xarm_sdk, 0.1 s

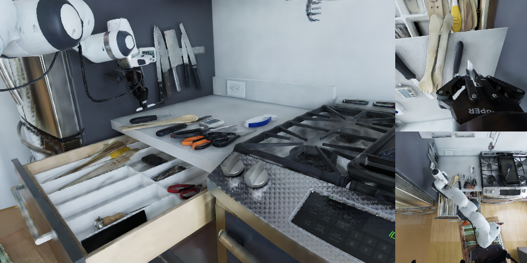R 679 458 61, 18 0 -98, 17 98 3, 15. Camera 48 -498 321, 66 67 -33, 69 -72 -7
arm.set_servo_cartesian([679.4, 458.4, 61.0, 178.2, 10.5, 169.7])
arm.set_gripper_position(142)

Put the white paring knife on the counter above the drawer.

arm.set_servo_cartesian([684.2, 469.0, 32.6, 176.4, 8.2, 169.9])
arm.set_gripper_position(0)
